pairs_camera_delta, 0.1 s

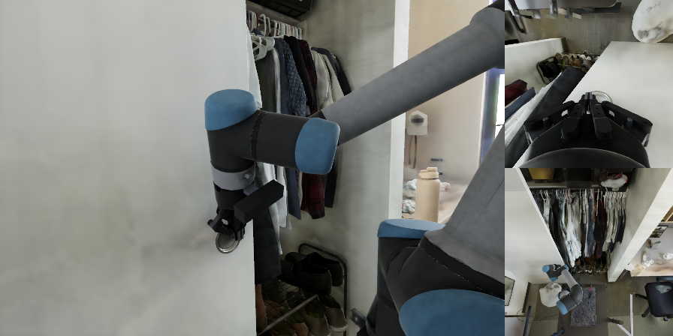R -31 139 529, 1 79 61, -73 42 -54, 1. Camera 403, -3 -99 -11

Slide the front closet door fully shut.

position x=+43 y=-2 z=+34 rotation rx=+0.0 ry=+0.2 rz=-0.4 grip=-1
